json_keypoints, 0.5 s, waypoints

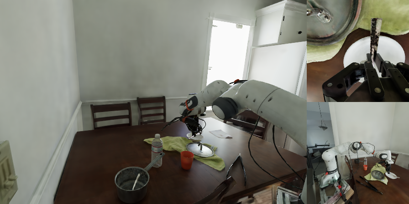R 607 -518 57, -5 -17 -98, 98 -17 -2, 12. Camera 167 573 556, 61 -77 -21, -78 -63 3
{"arm": {"points": [612.3, -497.4, 175.5, 591.3, -515.2, 57.6, 622.4, -520.6, 57.1]}}

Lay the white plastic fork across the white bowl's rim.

{"arm": {"points": [616.6, -502.6, 168.8, 587.1, -519.2, 50.7, 638.3, -528.3, 50.7]}}
